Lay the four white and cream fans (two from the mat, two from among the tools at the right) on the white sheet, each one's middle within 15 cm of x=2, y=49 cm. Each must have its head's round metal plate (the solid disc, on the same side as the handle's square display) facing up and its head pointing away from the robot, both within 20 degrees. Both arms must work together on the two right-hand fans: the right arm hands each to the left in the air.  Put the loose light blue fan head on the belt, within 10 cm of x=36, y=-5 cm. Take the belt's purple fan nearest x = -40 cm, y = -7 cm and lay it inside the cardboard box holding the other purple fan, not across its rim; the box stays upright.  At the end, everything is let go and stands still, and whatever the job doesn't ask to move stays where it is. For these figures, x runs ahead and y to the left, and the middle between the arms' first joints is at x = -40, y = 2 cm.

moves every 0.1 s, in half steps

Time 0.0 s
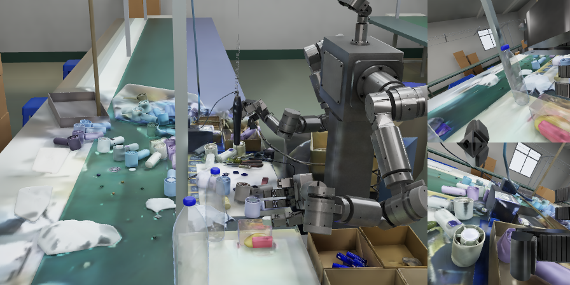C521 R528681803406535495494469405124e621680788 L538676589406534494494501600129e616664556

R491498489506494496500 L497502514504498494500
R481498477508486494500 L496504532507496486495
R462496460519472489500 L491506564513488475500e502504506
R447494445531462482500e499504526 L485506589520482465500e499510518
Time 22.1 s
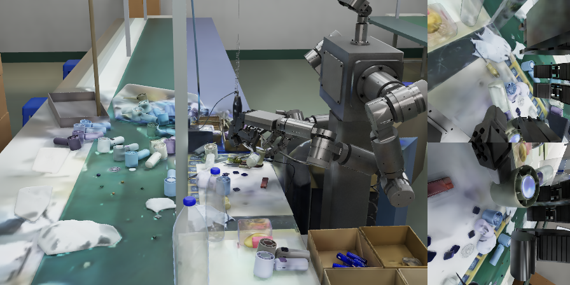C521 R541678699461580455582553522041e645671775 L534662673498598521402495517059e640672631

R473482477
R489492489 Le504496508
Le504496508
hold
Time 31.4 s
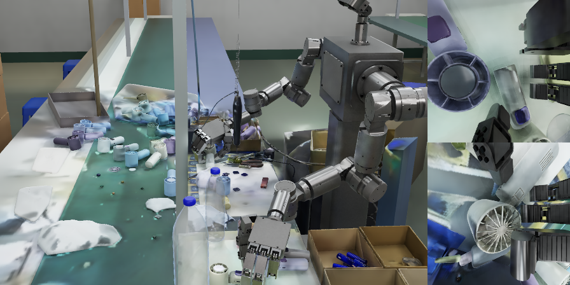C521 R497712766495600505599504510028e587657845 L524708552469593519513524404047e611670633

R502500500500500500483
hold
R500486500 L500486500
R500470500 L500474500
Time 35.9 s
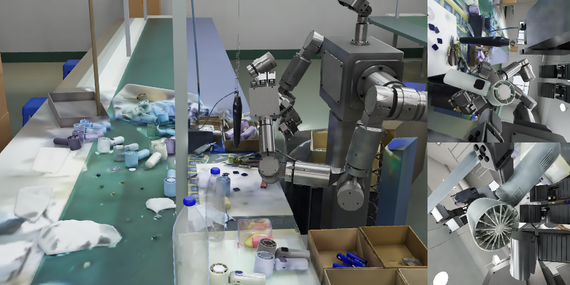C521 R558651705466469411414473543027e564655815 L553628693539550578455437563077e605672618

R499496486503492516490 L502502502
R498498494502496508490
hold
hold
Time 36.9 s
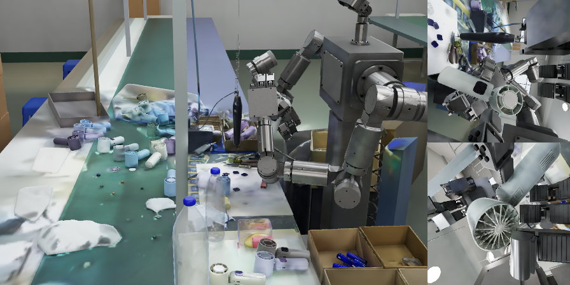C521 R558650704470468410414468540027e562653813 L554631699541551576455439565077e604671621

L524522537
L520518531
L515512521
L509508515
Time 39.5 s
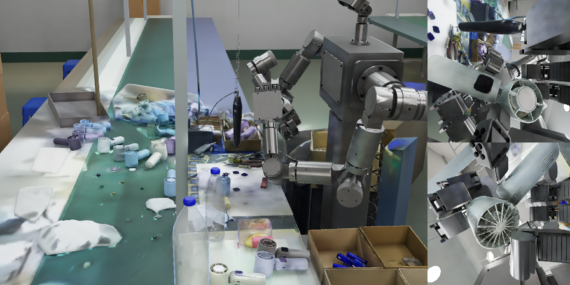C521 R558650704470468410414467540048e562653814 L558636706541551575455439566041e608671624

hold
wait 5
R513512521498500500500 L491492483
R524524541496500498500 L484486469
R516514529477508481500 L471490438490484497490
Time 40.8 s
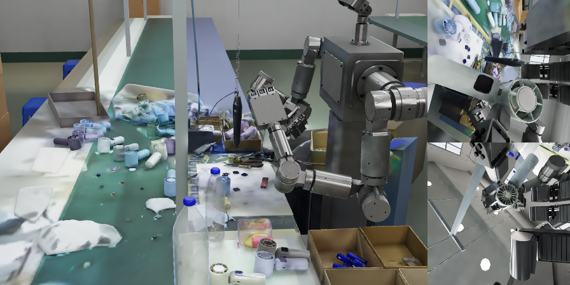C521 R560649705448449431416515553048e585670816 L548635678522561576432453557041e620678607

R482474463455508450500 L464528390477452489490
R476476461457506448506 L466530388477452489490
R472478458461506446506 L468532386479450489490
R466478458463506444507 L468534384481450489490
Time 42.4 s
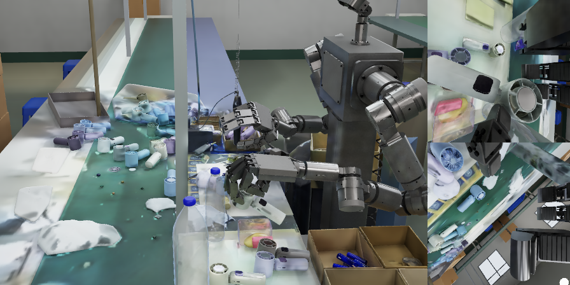C521 R517661688422562500560576525073e619676774 L521665580474594523418491444041e642679602

R473562519512504459500 L451542411489460481490
R477566521516500459500 L440548429487462477490e376490604
R481574523518496455500 L433550444485466475490e372474601
R483578527524492455500 L421550472485472473490
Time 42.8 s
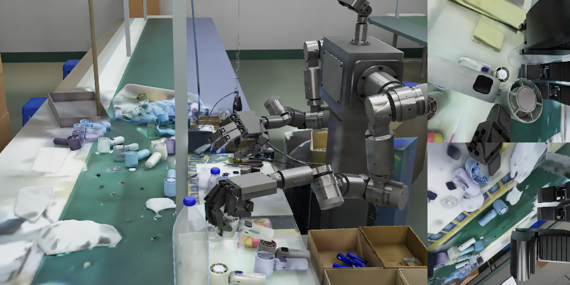C521 R513675693446584508581549533074e598677788 L508677565488599507435497424041e618677621

R484582529526490457500 L410550493483476473490
R487582523522492465500 L420552506483484475490
R491582520519494473500 L433560516487490479490
R495558512511498487500 L461544510495494490490
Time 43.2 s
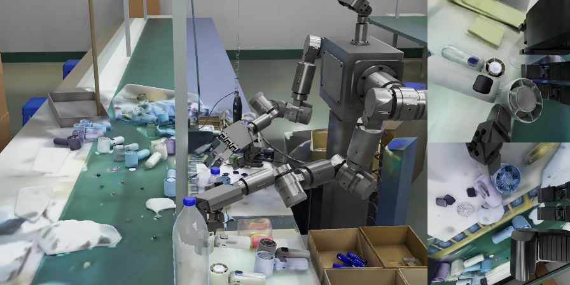C521 R510692698467592519587522543074e579670797 L493689566504600496443499418041e601668632

R498534504 L488532503
R500516500 L498516500
R502504498
hold
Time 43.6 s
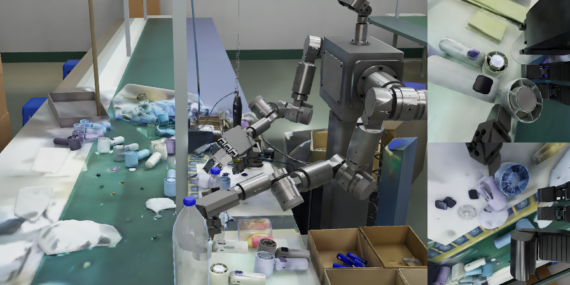C521 R510696698468592520588521543074e580670797 L493693567506600497444500417041e601668631

hold
hold
R498512500498502498500 L498512500498504502490
R498524498496506498500 L496524500498506504490
R500534496 L498540500
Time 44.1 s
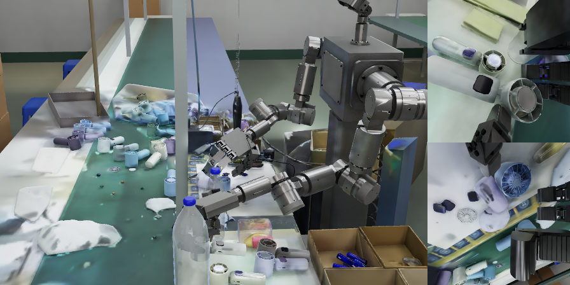C521 R510699698469593519589521541074e583672796 L492695566503600495442497418041e603671627

R500540498 L502552498
R500536500 L502548498
R500530500 L502542498
R500520500 L500528500
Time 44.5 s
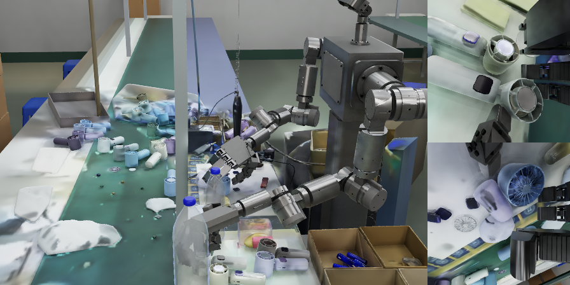C521 R510706698469593519589521541074e587673794 L492706566504600495442498419041e607674621

R500514500 L500518500
R500508500 L500510500
R502502500 L500508500
L500504500
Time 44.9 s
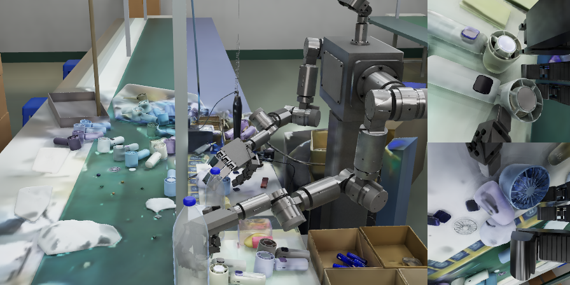C521 R510708698469593519589521541074e588674794 L492707566503600495442498419041e607674620

hold
hold
hold
R500502500500500500460 L500502500500500500540
R500502500500500500460 L500500500500500500540
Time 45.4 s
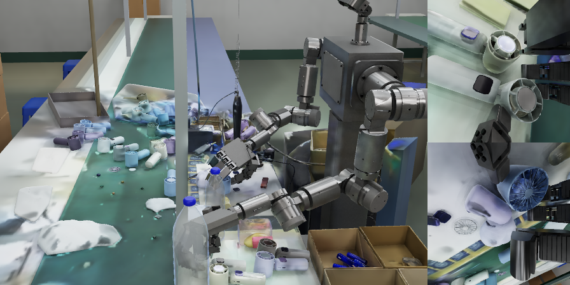C521 R510708698469593519589521541043e588674794 L492707566503600495442498419052e607674620

R500502500500500500470 L500500500500500500539
R500500500500500500470 L500500500500500500506
R500500500500500500470
hold
L502486500
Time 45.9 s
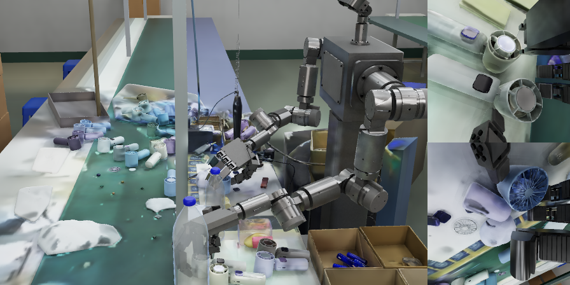C521 R510708698469593519589521541043e588674793 L492707566503600495442497419068e607674620

L504470500
R502482494 L510454501
R505466488 L514440501
R522448491496498504490 L520442503
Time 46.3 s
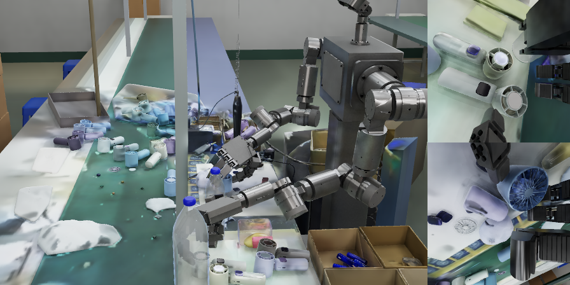C521 R512703696469593518589522540043e589674794 L494696566503600495442497419069e606672626

R542434498492498508490 L524444503
R573438520485498513490e582534532 L518456501
R598446537479496517490 L514466501
R610464550477496515490 L508484500
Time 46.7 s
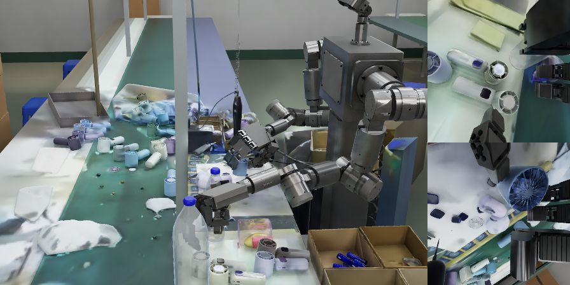C521 R529690701458591506585536539043e606679802 L498687566502600495442497419069e605670632

R605466560477496515490
R601472567479494513490
R594472577479496513490
R579480590481496511490
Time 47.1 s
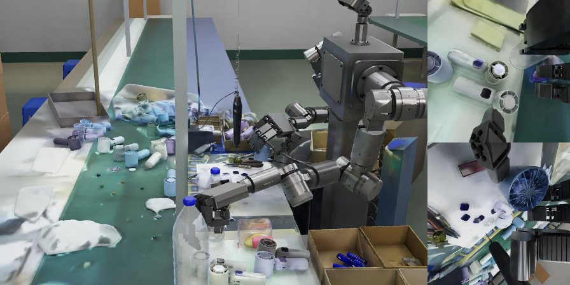C521 R549683716449585490579551535043e635677817 L498686567502600495442497419069e605670632

R567482602482496507490
R540490612488496503490
R520492619492496500490
R490496622496498496490
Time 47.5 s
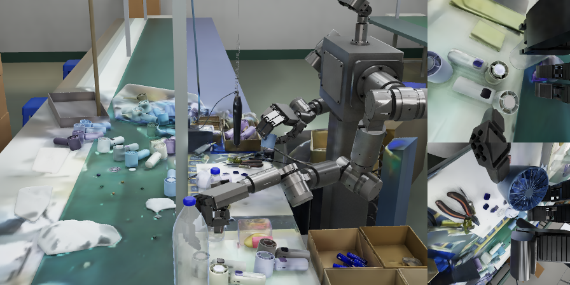C521 R555680741448583480577556532043e650666832 L498686567502600495442497419069e605670632

R470496619496500494490e513460549
R450500606500500492490e488474539
R429504602504502492490
R406508581507504490490
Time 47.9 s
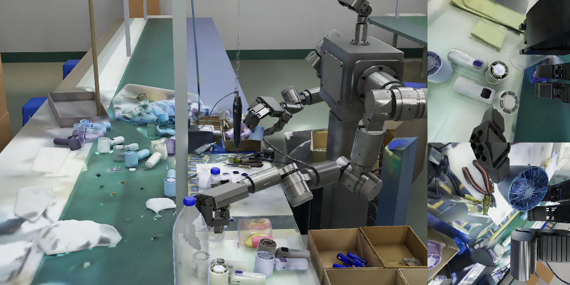C521 R543680763454587480581550531043e645660842 L498686567502600495442497419069e605670632

R391512562509506488490
R382512530511508489490
R374510505511510491490
R375510485510510493490e374516497
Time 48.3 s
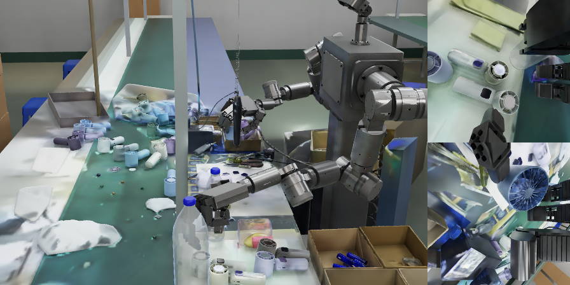C521 R518683768461592489587540529043e621661848 L498686567502600495442497419069e605670632

R377508473510510495490e373510483
R380512466512512497490
R382512460510512495490
R389512448510510495490
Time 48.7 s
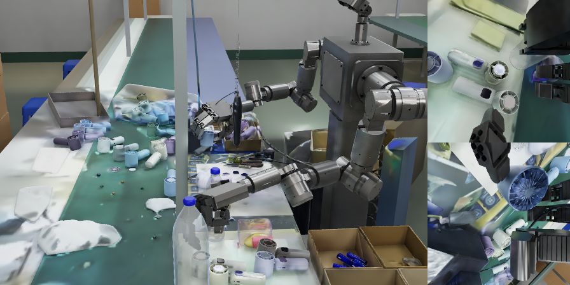C521 R492687761465594500591534524043e594662842 L498686567502600495442497419069e605670632

R383506448510512497490
R387508442510512497490
R391514442510512497490
R395512440510510497490
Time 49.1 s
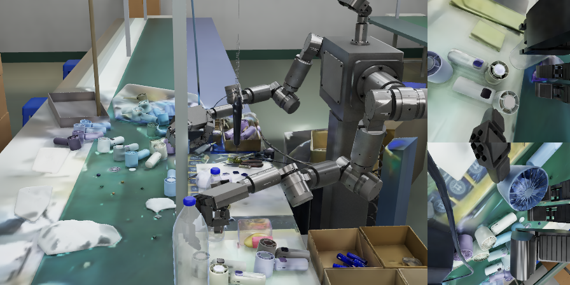C521 R468691749469595510594529518043e573659825 L498686567502600495442497419069e605670632

R399514439508510496490
R420524452506508498490
R440528463506506498490
R469520474
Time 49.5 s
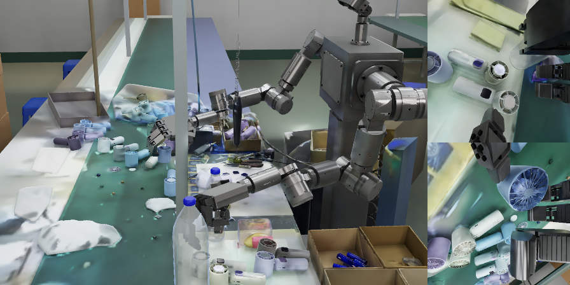C521 R453696740472594517595526514043e563655803 L498686567502600495442497419069e605670632

R494528492
R498514496
R500502496
hold
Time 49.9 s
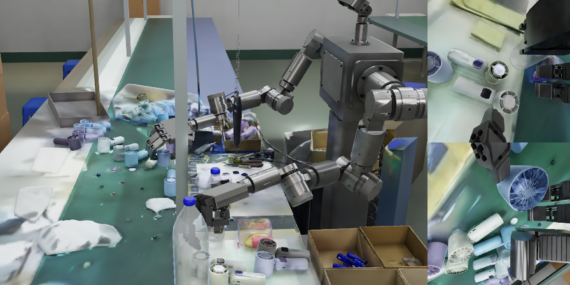C521 R452698740472594517596526514043e564656799 L498686567502600495442497419069e605670632

hold
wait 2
R504512498496500500490
R508524494492500500490
R502528496
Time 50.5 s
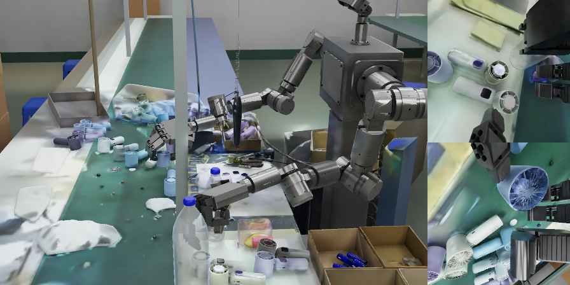C521 R452701739471595514595527513043e565656795 L498686567502600495442497419069e605670632

R502538496
R500530498
R502526498
R502520498
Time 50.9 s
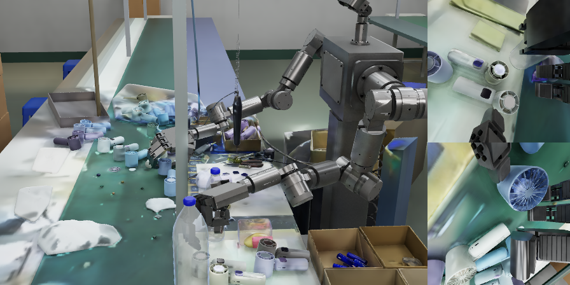C521 R453708739472595514596526513043e565654788 L498686567502600495442497419069e605670632

R502514498
R500508498
R500506500
R498500498500500500514
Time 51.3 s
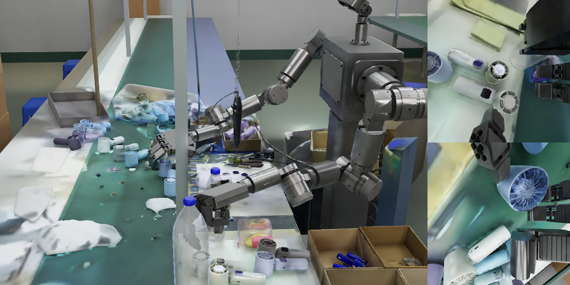C521 R453709739472595514595527513043e563650786 L498686567502600495442497419069e605670632

R498500498500500500514
R500498500500500500514
R498498500500500500513
hold
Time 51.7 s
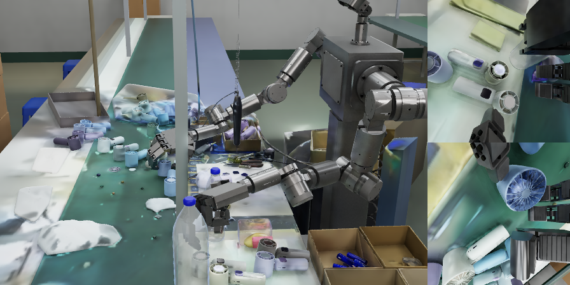C521 R452709738471595514595527513045e562649786 L498686567502600495442497419069e605670632

hold
hold
R500500500500500500513
R500500500500500500513
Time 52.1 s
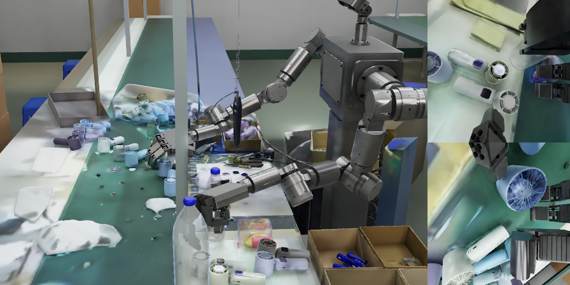C521 R453709738471595514595527513052e562649786 L498686567502600495442497419069e605670632

hold
hold
hold
hold
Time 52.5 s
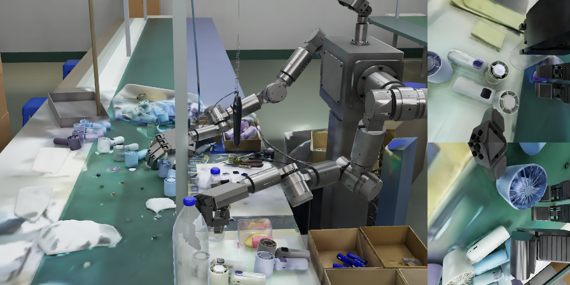C521 R453709738472595514595527513054e562649786 L498686567502600495442497419069e605670632

R500500500500500500513
R500500500500500500512
R500500500500500500505
hold
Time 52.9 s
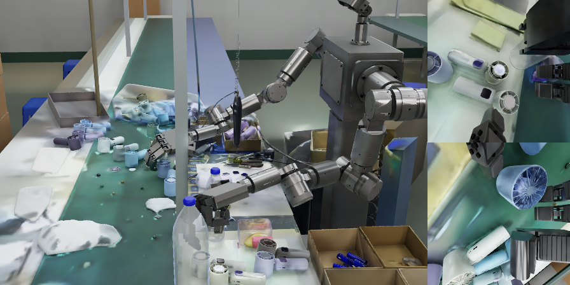C521 R453709738472595514595527513065e562649786 L498686567502600495442497419069e605670632

hold
hold
R500496500500500500513
R500494500500500500513
R502480502500500500506
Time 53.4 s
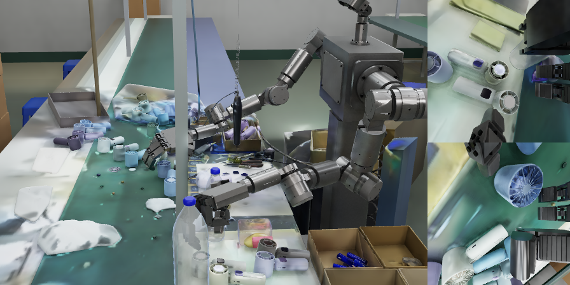C521 R452707738472595513596527513076e564652788 L498686567502600495442497419069e605670632

R502462502
R511458521510498509495
R518450535519494517495
R537470566533492520490
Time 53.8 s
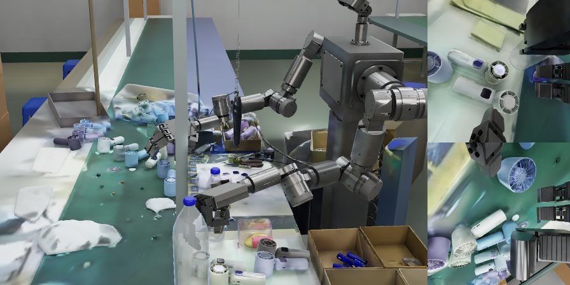C521 R455698744463590522592533519065e568659804 L498687567502600495442497419069e605670632

R556488583543488520491
R558504577543486514496
R555518567540488506500
R540514544526492501505
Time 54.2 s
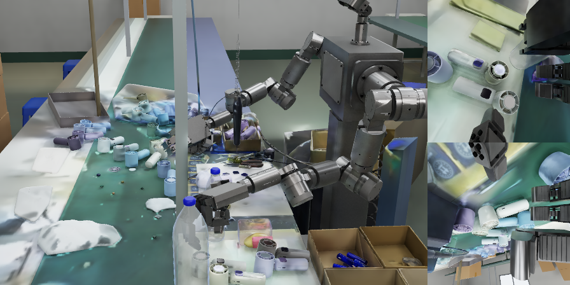C521 R466700759453577544587532537052e568654828 L498687567502600495442497419069e605670632

R527508517514494499500
R514506507506498498500
R508502496
R506500492
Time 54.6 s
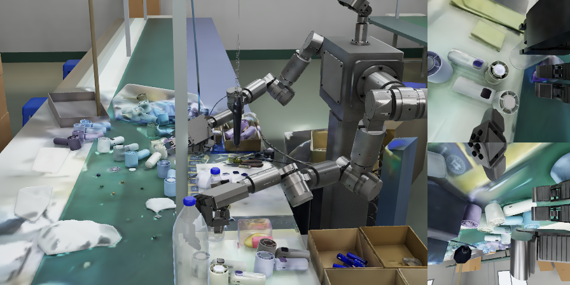C521 R468700762453574548587530540054e567650832 L498687567502600495442497419069e605670632

R506502492
R506502492
R506502492
R504500494
R502500496
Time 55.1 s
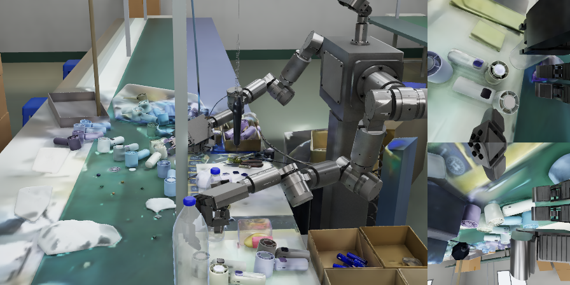C521 R468700761452574547587530540054e567651832 L498687567502600495442497419069e605670632

hold
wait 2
R494518498
R488536497504500500500
R492540496
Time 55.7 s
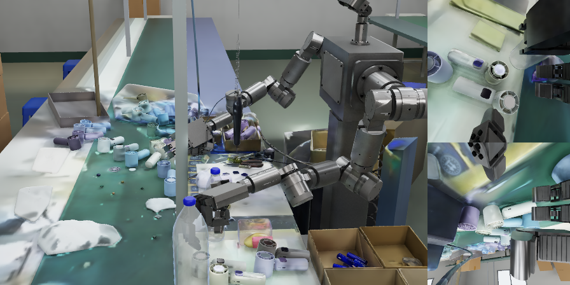C521 R467704761452574548587530540054e568653829 L498687567502600495442497419069e605670632

R498542496
R498530496
R498522494
R495512490
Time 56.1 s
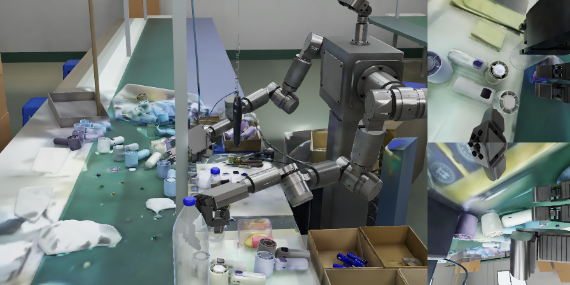C521 R466710760453574548587529540054e571659823 L498687567502600495442497419069e605670632

R489500485
R487500481
R485500479
R483498477
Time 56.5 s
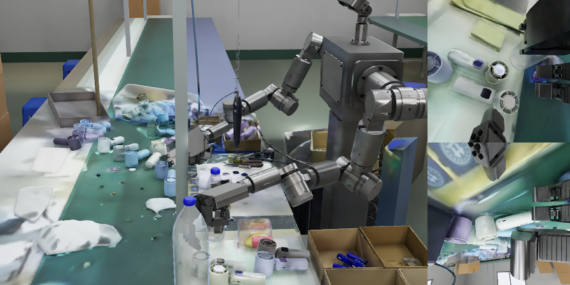C521 R464711756453574548587529541054e570659818 L498687567502600495442497419069e605670632

R483498477
R483500477
R485500477
R485498477
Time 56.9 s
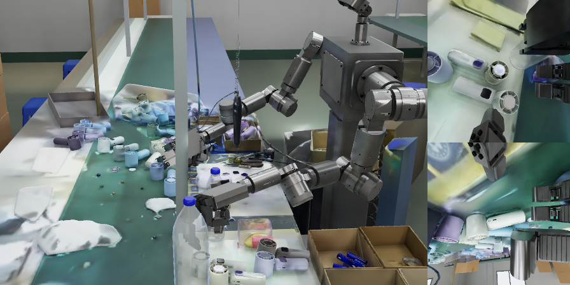C521 R460711752453573549587529541054e568659811 L498687567502600495442497419069e605670632

R483498477
R483498477
R483500477
R483500475
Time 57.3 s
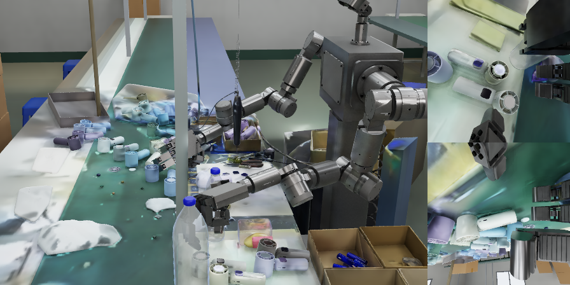C521 R457712747453574549587529540054e566659803 L498687567502600495442497419069e605670632

R485498475
R493498486
R498498494
R502496502
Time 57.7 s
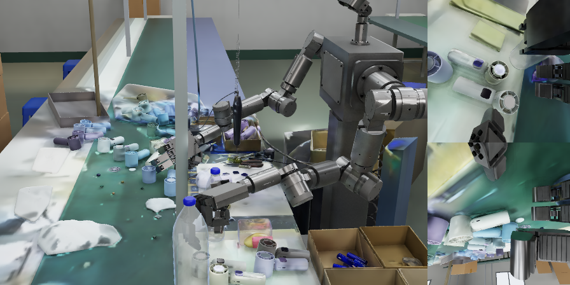C521 R455711744453574548587529541054e565657799 L498687567502600495442497419069e605670632

R506494508
R509482513
R511470515
R509460517
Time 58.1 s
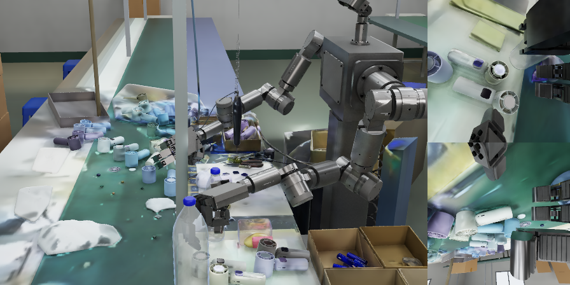C521 R457706746453574548587529541054e563655809 L498687567502600495442497419069e605670632

R505454520
R503462512
R502470508
R502484502
